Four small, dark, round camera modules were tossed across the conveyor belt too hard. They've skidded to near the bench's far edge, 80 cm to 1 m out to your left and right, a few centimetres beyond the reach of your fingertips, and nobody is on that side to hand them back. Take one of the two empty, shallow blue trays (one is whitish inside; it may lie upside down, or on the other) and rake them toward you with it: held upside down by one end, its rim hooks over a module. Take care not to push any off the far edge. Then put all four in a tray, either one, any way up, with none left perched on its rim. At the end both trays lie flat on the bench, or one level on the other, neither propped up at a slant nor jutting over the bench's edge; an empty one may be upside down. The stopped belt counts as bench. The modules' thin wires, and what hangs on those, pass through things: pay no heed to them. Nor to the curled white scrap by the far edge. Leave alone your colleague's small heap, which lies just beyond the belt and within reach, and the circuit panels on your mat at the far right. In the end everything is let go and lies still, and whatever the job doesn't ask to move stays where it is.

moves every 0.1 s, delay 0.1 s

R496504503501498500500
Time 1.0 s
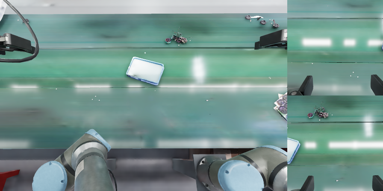C567 R597585324499586551600500501088 L407589323500589546600499502088

R493507506502496500500
R482518515504491500500
R475525521505487501500
R465537530507482501500
R462540533508480502500
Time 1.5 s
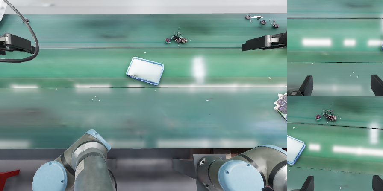C567 R587596333488582556598501519088 L407589323500589546600499502088

R459545535508478502500
R458544535508478502500
R459546535508479503490
R460546534508480504490
R461548533507480504462
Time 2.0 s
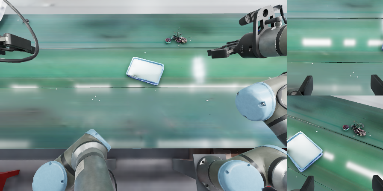C567 R570614348467574559588500548078 L407589323500589546600499502088

R461548533507479504471
R462549532506480505460
R463550531506480506472
R463550530505481506485
R463550531506480506495
